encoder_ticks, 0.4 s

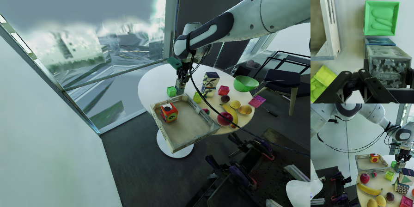R joints 10 47 -18 -78 18 123 97, 736 -47 90, 0 0 -100, 97 -23 0, 50. Camera 311 446 516, 59 -37 -72, -54 -84 -1
2158,2585,1846,1155,2256,3445,3151,50

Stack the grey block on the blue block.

2161,2577,1845,1142,2255,3450,3151,80
